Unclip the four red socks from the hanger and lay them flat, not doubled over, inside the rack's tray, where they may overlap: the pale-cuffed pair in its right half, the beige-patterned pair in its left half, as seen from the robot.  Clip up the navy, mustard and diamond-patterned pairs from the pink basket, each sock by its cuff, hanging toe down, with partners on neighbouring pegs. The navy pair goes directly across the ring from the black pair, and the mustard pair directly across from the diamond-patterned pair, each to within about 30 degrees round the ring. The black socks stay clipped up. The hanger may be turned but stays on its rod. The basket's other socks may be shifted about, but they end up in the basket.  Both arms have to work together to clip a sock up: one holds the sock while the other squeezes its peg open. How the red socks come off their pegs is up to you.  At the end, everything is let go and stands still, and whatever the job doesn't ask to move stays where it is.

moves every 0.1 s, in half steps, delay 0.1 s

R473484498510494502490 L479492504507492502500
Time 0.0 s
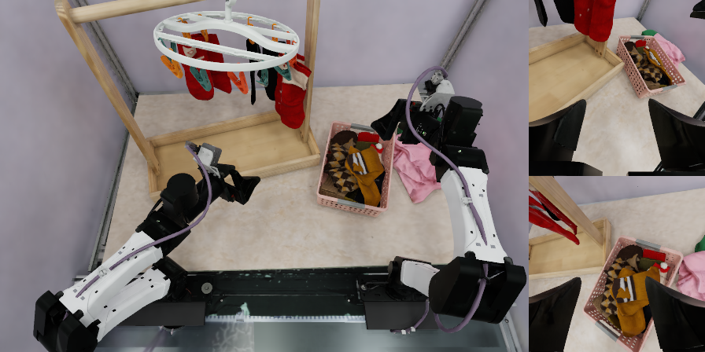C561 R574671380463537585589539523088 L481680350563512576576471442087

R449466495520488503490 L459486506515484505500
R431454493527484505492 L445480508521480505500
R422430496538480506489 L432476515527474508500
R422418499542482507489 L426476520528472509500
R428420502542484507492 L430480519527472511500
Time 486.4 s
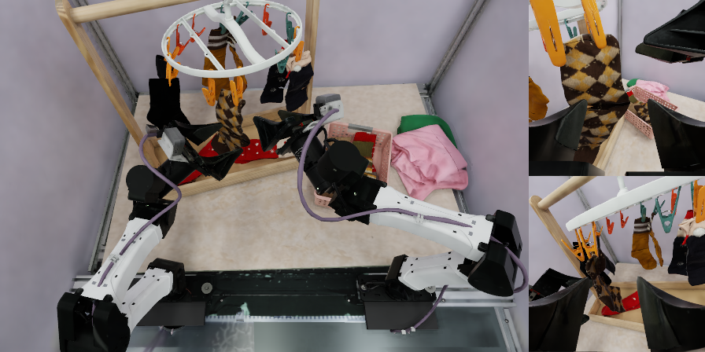C561 R500637361451480585575540552067 L477650352580466549553502415085

R569576507463518478506 L548502420506536486500
R573580505460518475508 L529496446506524489500
R579580505457520475508 L511492471503512492500
R569564504464518479506 L499488490502504493500
R573554502464518479507 L497490497
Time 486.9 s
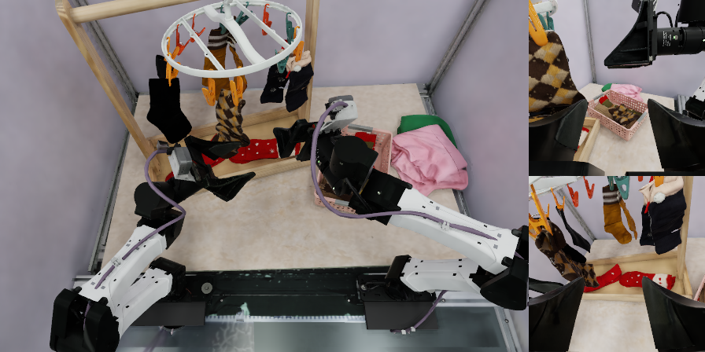C561 R513651361458507590585537537080 L483650341585461535539502408085

R578546501464520482506 L497494500
R569536501469518485500
R574538497468518483500
R574544494467516482500 L498502504
R564536495469514485500 L498504504
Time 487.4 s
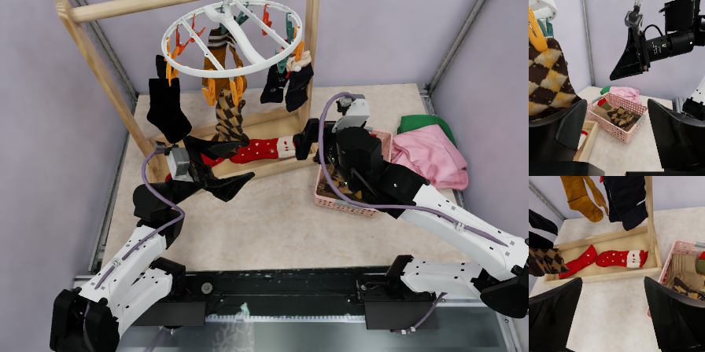C561 R525659361468527591592532523085 L483649340585459534538502408084

R571540497468516483500 L500504506
R571544494467514482500 L500504506
R561538495471514483500 L498502504
R565544496467514482500
R565548494465514480500
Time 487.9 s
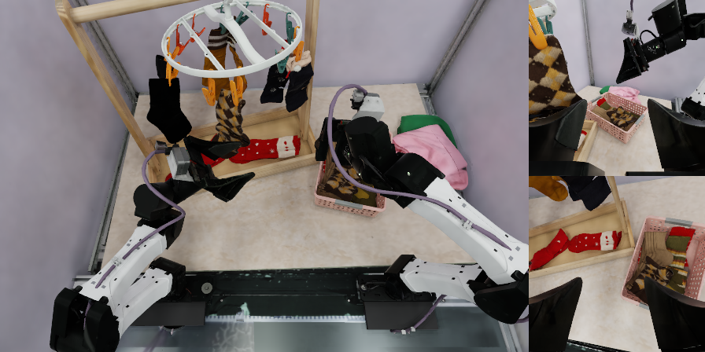C561 R539667361482549585597522508085 L483650341585459534538501407084

R558540495471512483500
R564540495469514482500
R558536495472512482500
R555532498472512482500
R542524499481510485500
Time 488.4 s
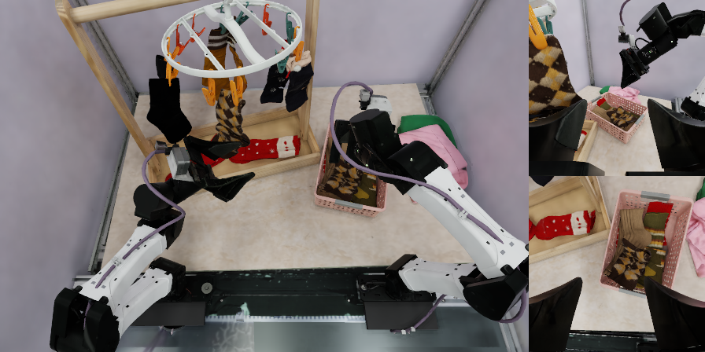C561 R549675360493565576599514497085 L483650341585459534538501407084

R535518497483506488500
R531512498488504490500
R533510500488506490500
R530508502489506488500
R524504502490504490500
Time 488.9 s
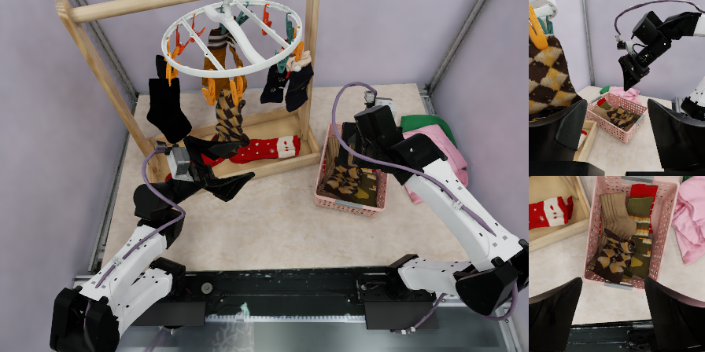C561 R556680359501574568599506491085 L483650341585459535538501408084

R523502504493504490500
R523502504495504491500
R521502505495504491500
R521500505496504493500
R515498505497504494500
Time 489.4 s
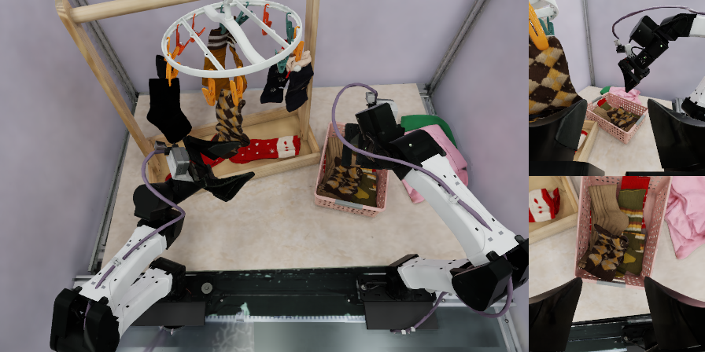C561 R559682359505577564599502490085 L483650341584459535538501408084

R511494506
R507492504
R505492506
R505492506
R505490506
R505492506
R505494506
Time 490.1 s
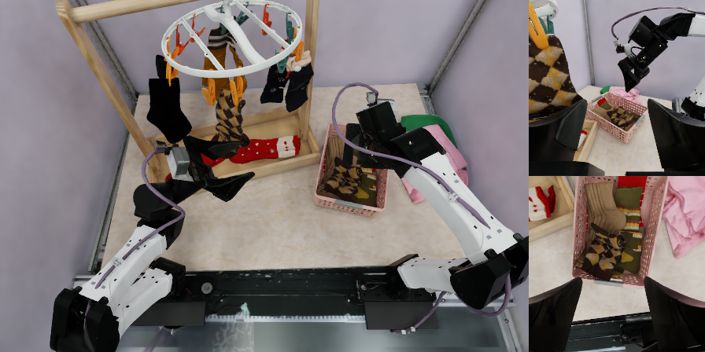C561 R560682359506578563599501489085 L483650341584459535538501408084

R506496503
R507498502
R507498502
R504498502
hold
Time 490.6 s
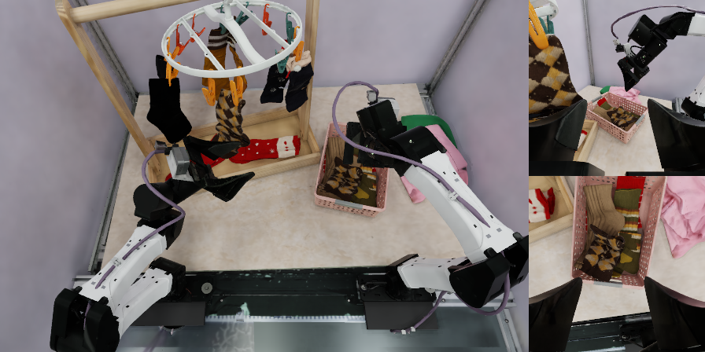C561 R561682359507577563599500488085 L483650341584459535538501408084

hold
hold
hold
hold
R497512508496484498492
R495524515492470497492
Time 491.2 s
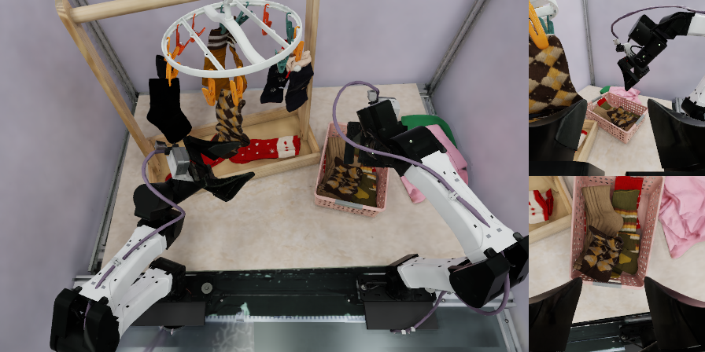C561 R561681360508577563599499489084 L483650341584459535538501408084

R492536524487456495484
R483544529484446498490
R476548530484440498483
R474550527483436499489
R472550526484436501482
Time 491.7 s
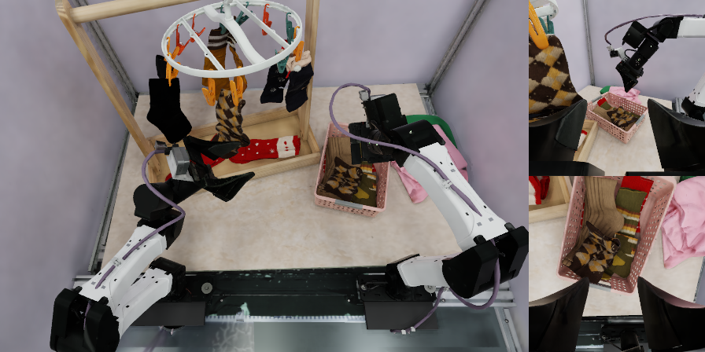C561 R563686364499582557599495509063 L483650341584459535538501408084

R472548526484434501489
R472544529486434502492
R472540529489434502500
R472534532490436504500
R474530530491436505500
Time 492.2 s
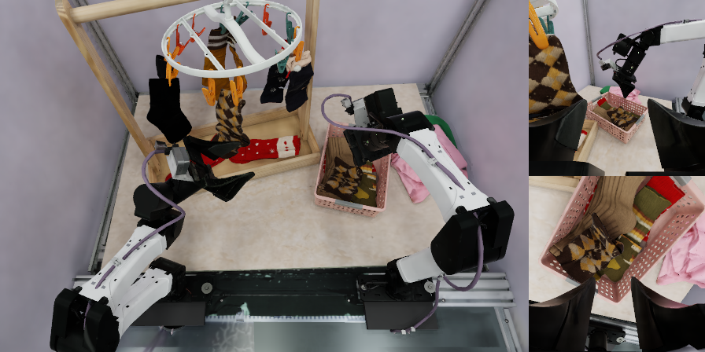C561 R562696368486589543591494541049 L483650341584459535538501408084

R474530530490436504500
R475532526487436504500
R477536519484436504500
R478538512483440505500
R482530501486454505500
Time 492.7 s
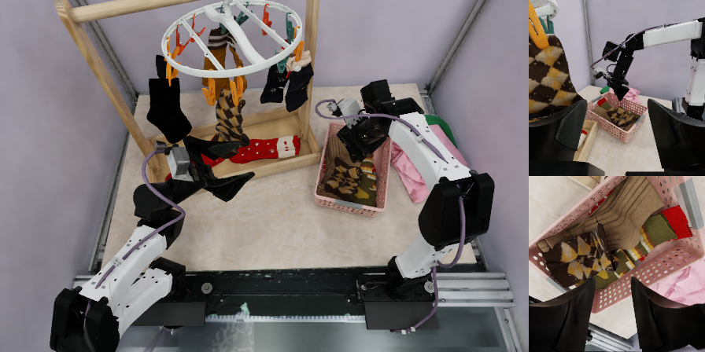C561 R561703377475593528570497572049 L483650341584459535538501408084

R482526492490468507500
R482522487493478510500
R483522488495486510500
R483528488494490511500
R485534487493492510500
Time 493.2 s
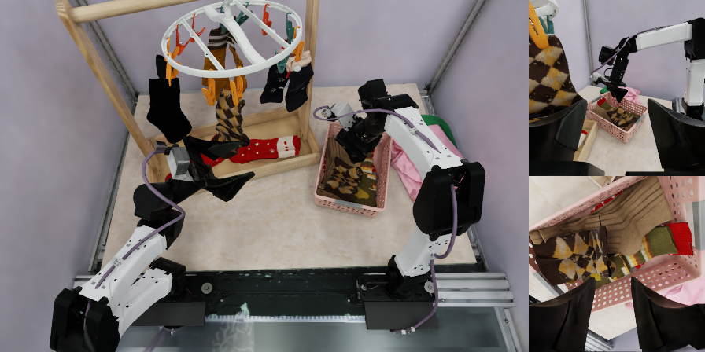C561 R561705378473593523561498580049 L483650341584459535538501408084

R485538487493494510500
R485540487493494510500
R483536488493496510500
R485530490493496510500
R485524490494496511500
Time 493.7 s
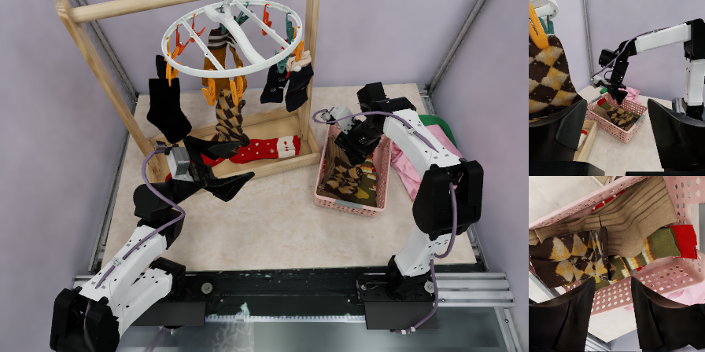C561 R561708378473594523559498580049 L483650341584459535538501408084

R485522487494496511500
R485520487494496511500
R486520485493496510500
R488516487494498508500
R490510493496498507500
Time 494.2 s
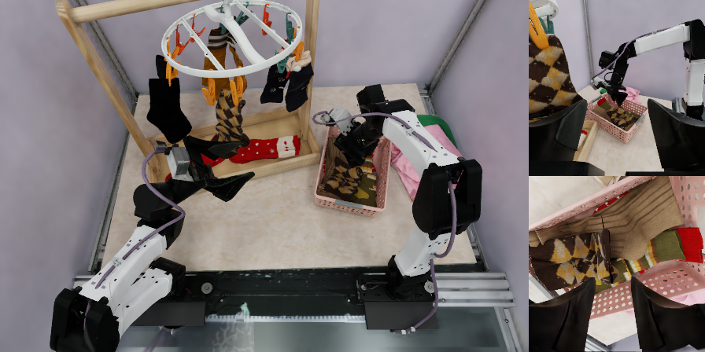C561 R560710377471593521559500581049 L483650341584459535538501408084

R493506496
hold
hold
hold
hold
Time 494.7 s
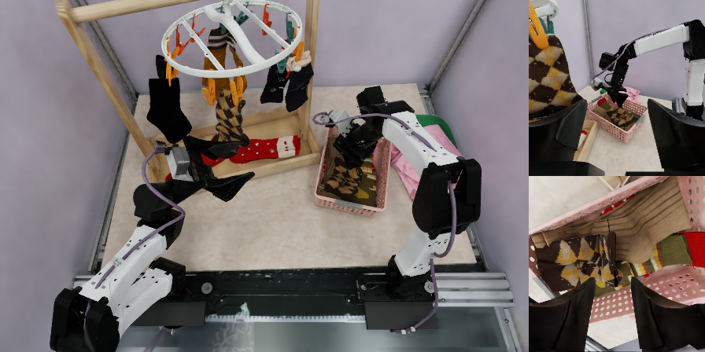C561 R558711376468593519558503581049 L483650341584459535538501408084

hold
R497520500501500499494
R494536500501500499494
R493538498501500499495
R494536503
R494528508
R494528508
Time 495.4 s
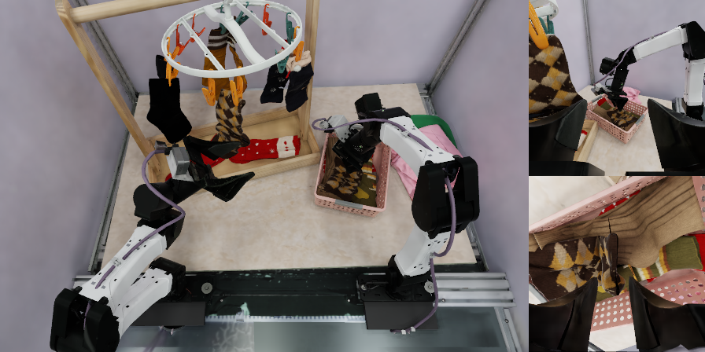C561 R558717375468593518558504581043 L483650341584459535538501408084

R496522504
R496520504
R496516504
R497518503
R497520500
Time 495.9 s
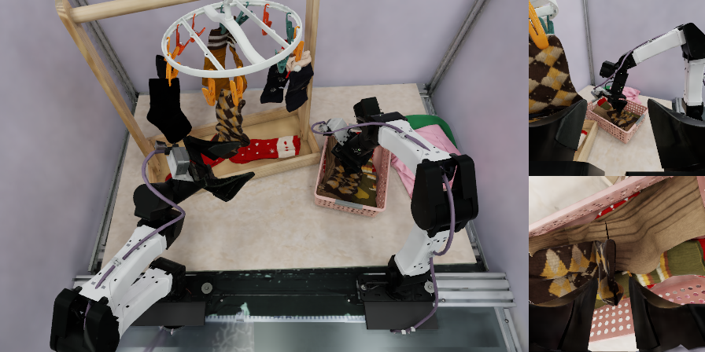C561 R558721376468593519558503581043 L483650341584459535538501408084

R497522500
R496516501
R496510501
R496504501
hold
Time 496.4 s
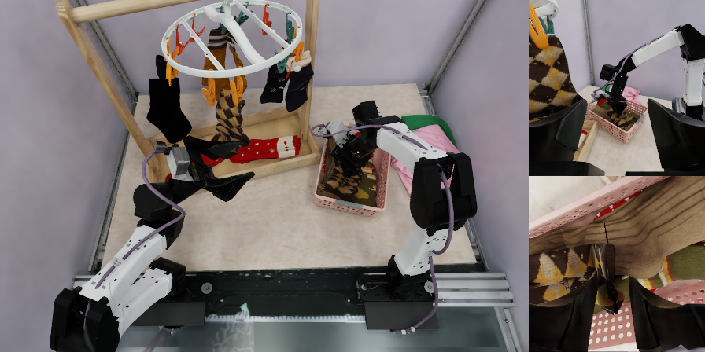C561 R558724376468593519558503581043 L483650341584459535538501408084

hold
hold
hold
hold
hold
hold
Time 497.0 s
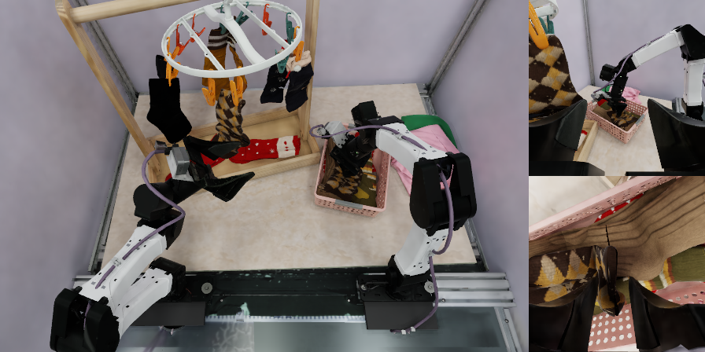C561 R557724376468593520557503582043 L483650341584459535538501408084

hold
hold
hold
hold
hold
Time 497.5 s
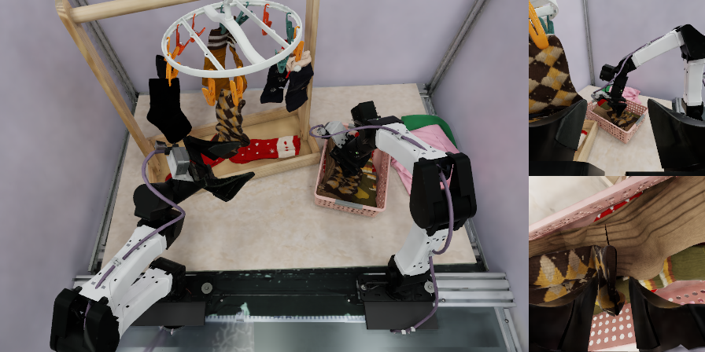C561 R558724376468593520558502581043 L483650341584459535538501408084

R500500500500500500479
R500500500500500500479
R500500500500500500485
hold
hold
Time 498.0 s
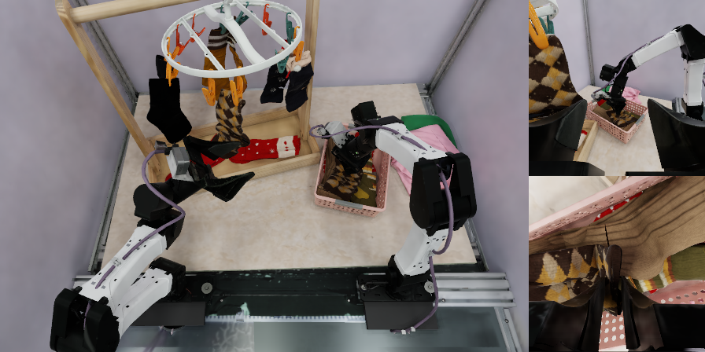C561 R558724376468593520558502581023 L483650341584459535538501408084

hold
hold
R500498500500500500477
R500496500500500500477
R500496500500500500486
R501496499500500500492
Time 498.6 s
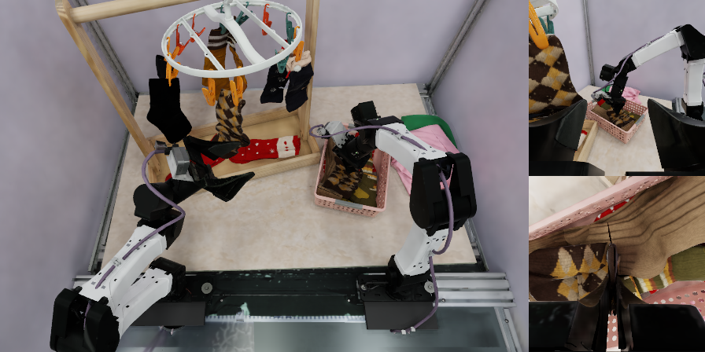C561 R558724376468593520558503581008 L483650341584459535538501408084

R501470499500500500492
R501442499500500500492
R503418500
R500394503
R500412503
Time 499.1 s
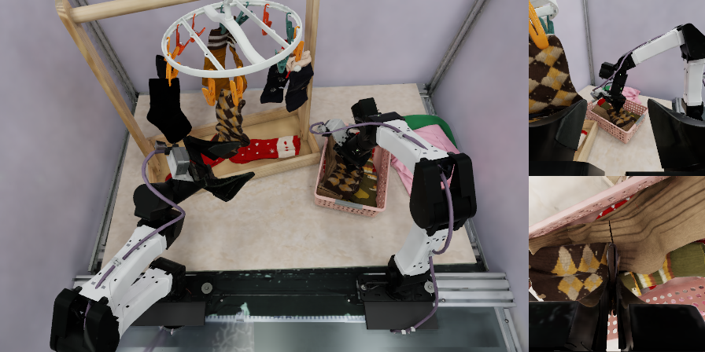C561 R558720376469593519558504581008 L483650341584459535538501408084

R503438494
R503462489
R502472490
R502472496
R500472500
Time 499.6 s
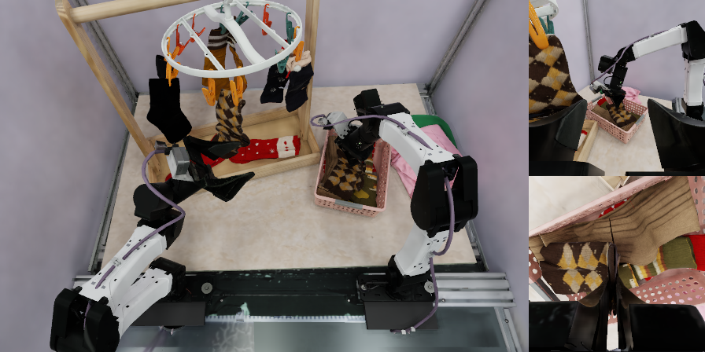C561 R558714376469593518559504581008 L483650341584459535538501408084

R500472503
R498476504
R498486504
hold
hold
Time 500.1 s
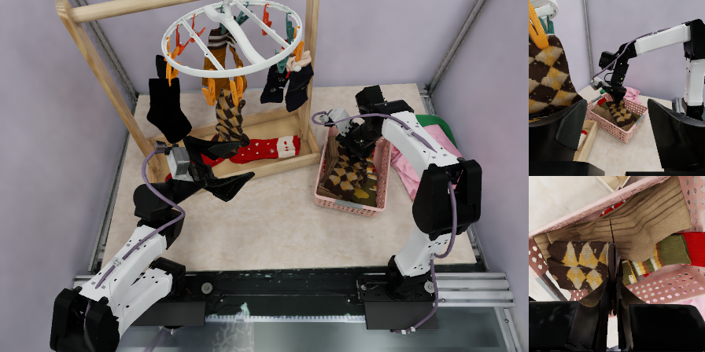C561 R558710376468593520559502581008 L483650341584459535538501408084

R499506501
R499506501
R499504501
R499504501
R499504501
R499504501
R499504501
R499504501
R500504500
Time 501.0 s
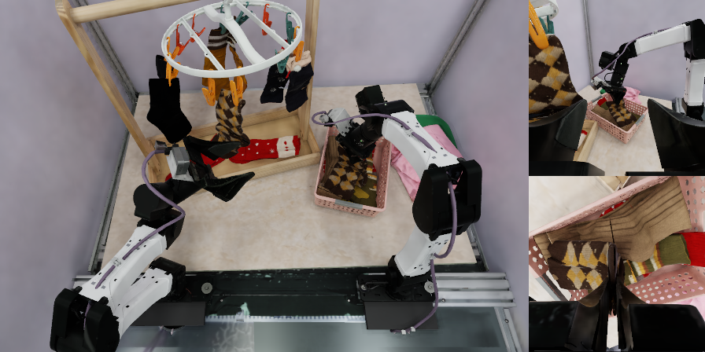C561 R558710376468593520558502581008 L483650341584459535539501408084

R501504501
R501504501
R501504501
hold
hold
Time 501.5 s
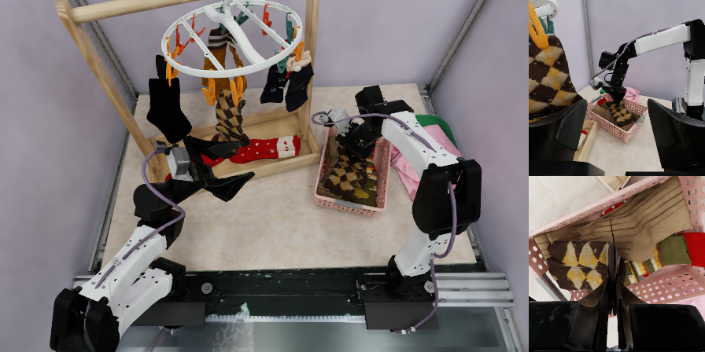C561 R558710376468593520558503581008 L483650341584459535539501408084

hold
hold
hold
hold
hold
